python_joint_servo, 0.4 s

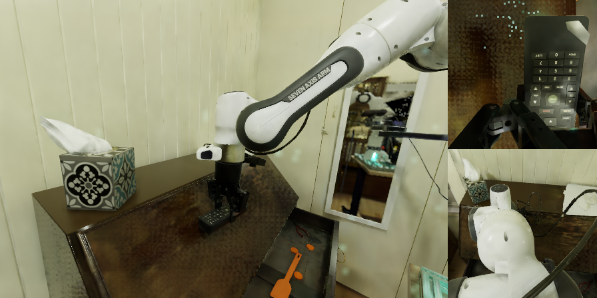R joints 0 12 26 -120 -6 132 -63, 517 243 330, -2 2 -100, -100 -4 2, 55. Camera 190 591 634, 69 -69 -22, -70 -72 6
arm.servo_j([-0.004, 0.218, 0.448, -2.097, -0.106, 2.308, -1.096])
arm.gripper.move(0.055)

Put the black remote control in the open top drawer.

arm.servo_j([0.003, 0.160, 0.458, -2.288, -0.093, 2.463, -1.042])
arm.gripper.move(0.015)
